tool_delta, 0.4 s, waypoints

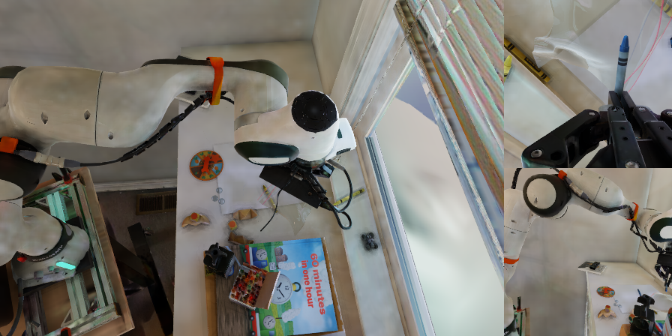R 140 743 379, 12 97 20, -85 -1 53, 7. Camera 850, 1 89 46, 100 -1 0

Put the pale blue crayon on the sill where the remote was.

R480420494511503546493
